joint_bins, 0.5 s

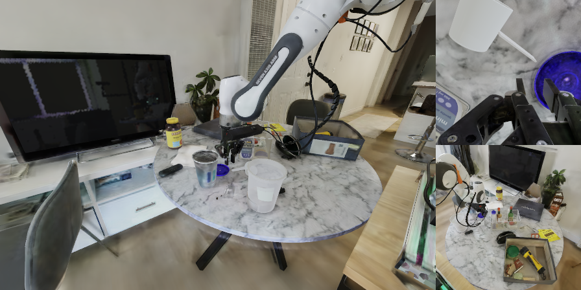R joints 7 47 10 -101 -15 148 35, 614 180 37, -2 -1 -100, 18 98 -1, 28. Camera 146 637 430, 69 -58 -43, -64 -77 0

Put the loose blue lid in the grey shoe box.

130 136 127 133 127 131 129 81
